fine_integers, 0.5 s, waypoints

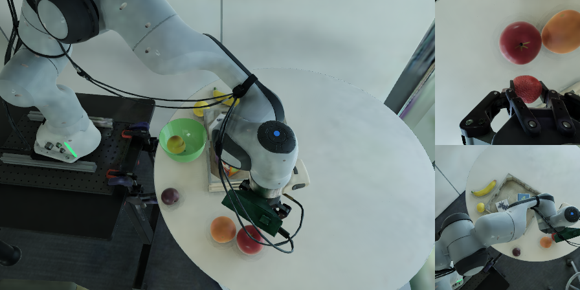R 636 -243 83, 3 1 -100, -87 49 -3, 44. Camera 558 -606 872, -7 58 -81, 99 11 0
63564,-24321,8347,-15679,26840,-152,4397

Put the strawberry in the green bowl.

61988,-24092,8680,-15862,27215,-44,354
